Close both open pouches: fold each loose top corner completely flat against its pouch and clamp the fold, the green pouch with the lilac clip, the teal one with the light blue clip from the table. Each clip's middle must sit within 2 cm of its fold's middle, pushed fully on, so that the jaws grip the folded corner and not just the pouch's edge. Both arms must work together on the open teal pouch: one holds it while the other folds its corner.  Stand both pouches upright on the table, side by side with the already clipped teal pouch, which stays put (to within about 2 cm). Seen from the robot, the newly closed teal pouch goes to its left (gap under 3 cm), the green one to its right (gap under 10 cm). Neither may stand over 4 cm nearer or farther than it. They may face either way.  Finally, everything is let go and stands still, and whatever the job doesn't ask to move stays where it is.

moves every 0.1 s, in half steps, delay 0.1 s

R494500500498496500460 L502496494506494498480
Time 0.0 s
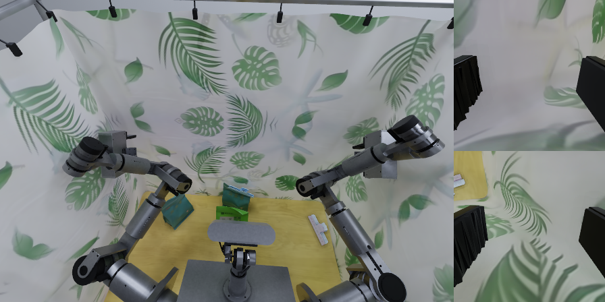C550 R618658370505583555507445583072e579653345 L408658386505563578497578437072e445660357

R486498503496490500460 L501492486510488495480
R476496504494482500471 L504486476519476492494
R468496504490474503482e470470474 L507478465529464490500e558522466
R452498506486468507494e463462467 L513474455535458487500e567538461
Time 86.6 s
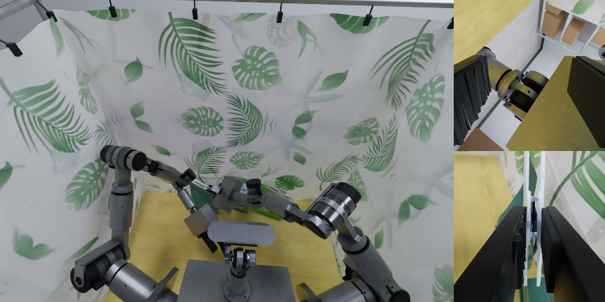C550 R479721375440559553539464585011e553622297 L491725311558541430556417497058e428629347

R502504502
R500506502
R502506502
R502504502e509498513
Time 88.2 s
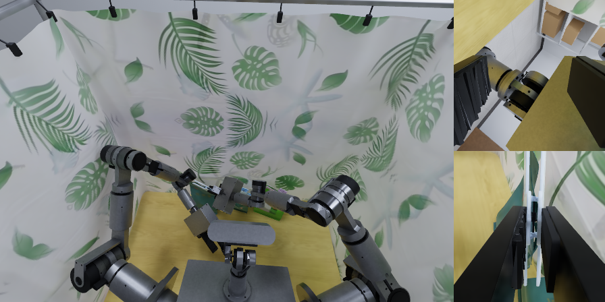C550 R479724377440559553540465585011e556623304 L491725311558541430556417497058e428629347

R500504504e511500517
R502502504e513500519
R502502504
R500504504
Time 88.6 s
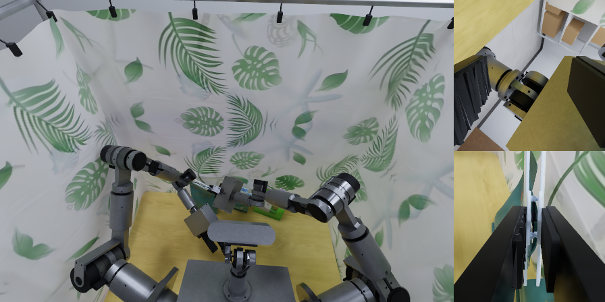C550 R480725377439559553540465585011e557623306 L491725311558541430556417497058e428629347

R500504504
R500504504
R500502504
R500502504500500498500e509500513
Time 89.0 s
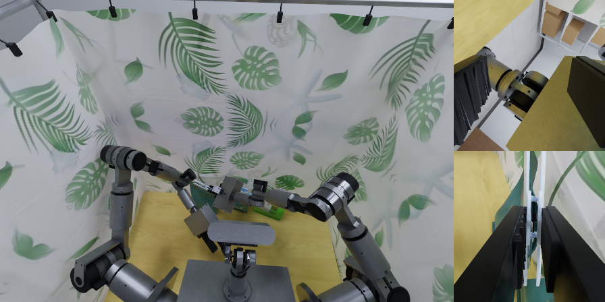C550 R480726378440560553540465585011e557624307 L491725311558541430556417497058e428629347

R498504504e509502515
R498504502
R498504504
R498504504
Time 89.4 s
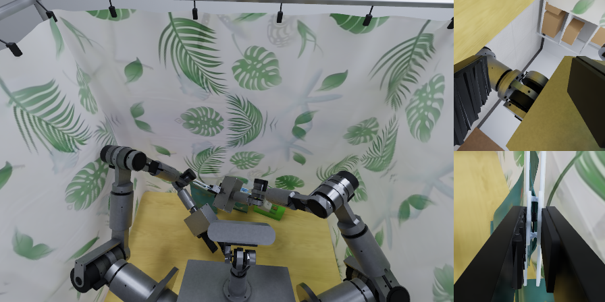C550 R479726379440560553540465585011e558624309 L491725311558541430556417497058e428629347

hold
R500502502498500498500
R498504502
R498504502500502498500
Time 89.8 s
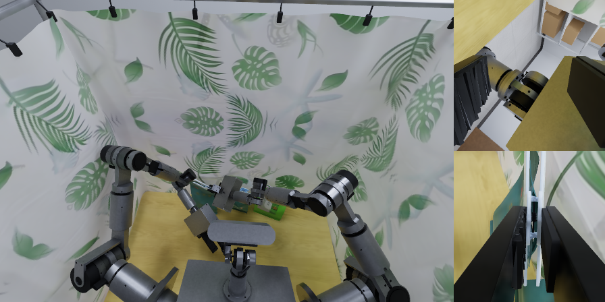C550 R479727379440561553540465585011e558625311 L491725311558541430556417497058e428629347

R498504502
R496504500e507502512
R498504502498500498500e509502515
R498506500
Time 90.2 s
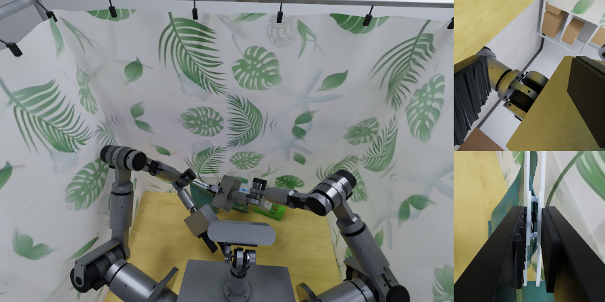C550 R479728380442562553540465585011e558625311 L491725311558541430556417497058e428629347

R498504502498500496500
R498504502
R496504500
R498504500500502498500
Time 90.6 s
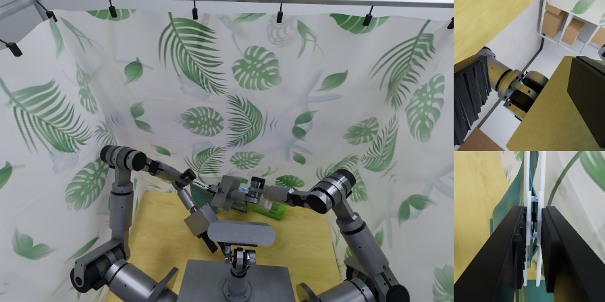C550 R478728380443563552540465585011e559626313 L491725311558541430556417497058e428629347

R498504502
R498504502498500496500
R498504502
R496504500
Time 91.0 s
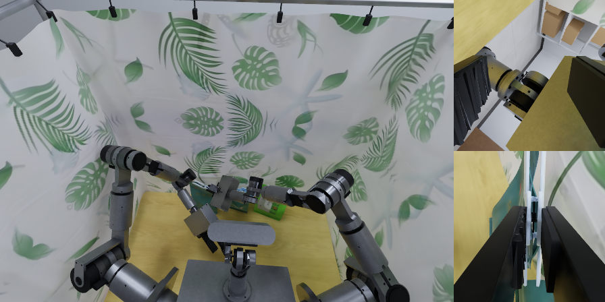C550 R478729380444564552540465585011e558626313 L491725311558541430556417497058e428629347

R498506502498502498500
R500500500500500500500
R500500500500500500500
hold
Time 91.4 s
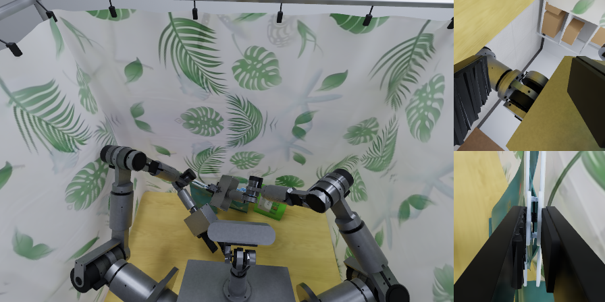C550 R477729381444564553540465585011e558626314 L491725311558541430556417497058e428629347

hold
hold
hold
R500502500500500500540
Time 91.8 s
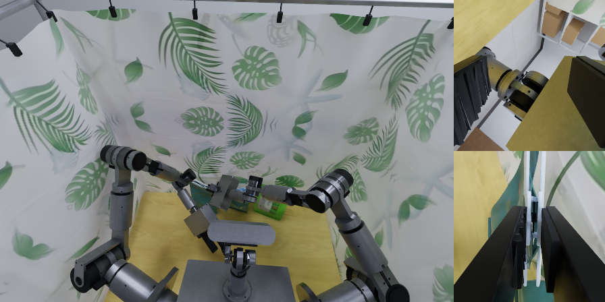C550 R477729381444564553540465585011e558626314 L491725311558541430556417497058e428629347

R500502500500500500540
R502502500500500498516
hold
hold
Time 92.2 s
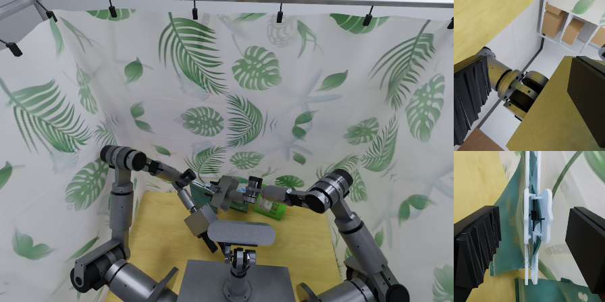C550 R478730381445565553540465585051e558626313 L491725311558541430556417497058e428629347

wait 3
R500498500
R502496498
R509488491
R517482485
R527478466
R536476449498500500500
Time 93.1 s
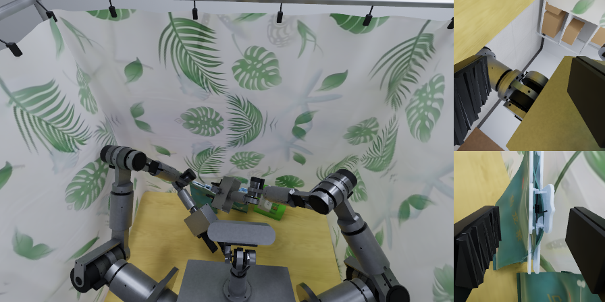C550 R481727376445565552539466585051e560622309 L491725311558541430556417497058e428629347

R545482430496498498500e524456452
R550490416496496496500
R553496406496496496500
R553500402494496496500
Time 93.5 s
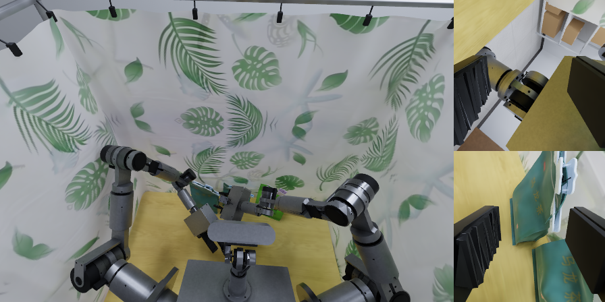C550 R492725358445568548537468587051e564614297 L491725311558541430556417497058e428629347

R554502398494496494500
R554504398496496494500
R547500412496498496500
R542500421496498496500
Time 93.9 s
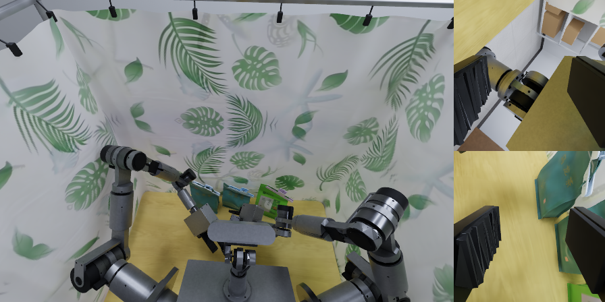C550 R503726337447573544533471590051e568608283 L491725311558541430556417497058e428629347

R528500446
R518500467
R509500483
R504498498e504498500
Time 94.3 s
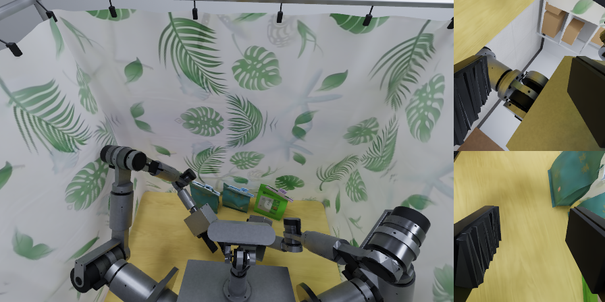C550 R507726328447573543533471590051e569607272 L491725311558541430556417497058e428629347

Re510494519
Re508496519
Re507496517
Re507496517
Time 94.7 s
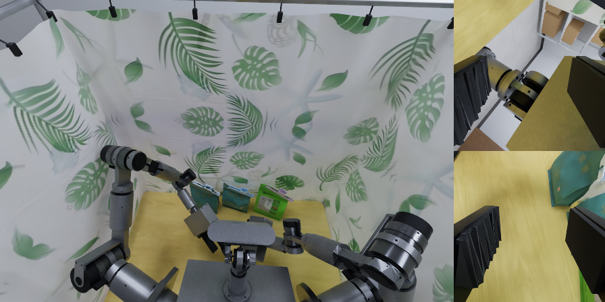C550 R507726328447573543532471590051e569607270 L491725311558541430556417497058e428629347

Re507496517
Re507496517
Re507496517
Re507496517
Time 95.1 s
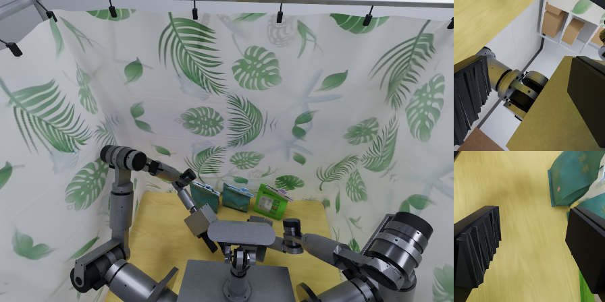C550 R507726328447573543532471590051e569607270 L491725311558541430556417497058e428629347

Re507496517
Re507496517
Re507496517
Re507496517
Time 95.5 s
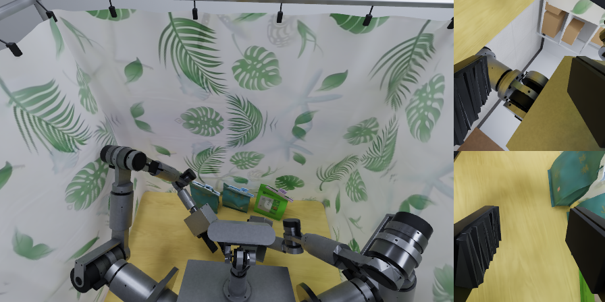C550 R507726328447573543532471590051e569607270 L491725311558541430556417497058e428629347

Re507496517
Re507496517
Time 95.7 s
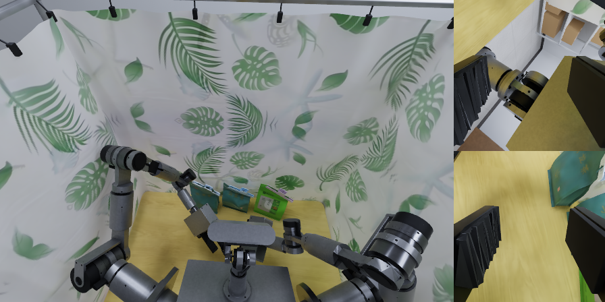C550 R507726328447573543532471590051e569607270 L491725311558541430556417497058e428629347

done
